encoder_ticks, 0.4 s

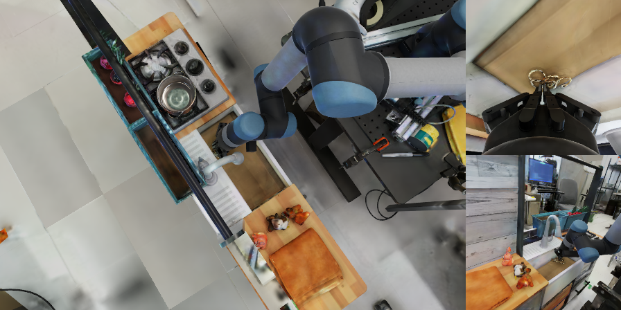R joints -202 -21 98 -188 -91 188, 668 -136 46, 32 -16 -93, 50 86 3, 3. Camera 750 94 1411, -8 -13 -99, -85 52 0
-254,1809,3159,-89,1012,4188,3

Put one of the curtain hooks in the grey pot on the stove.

-254,1774,3194,-89,1012,4188,0
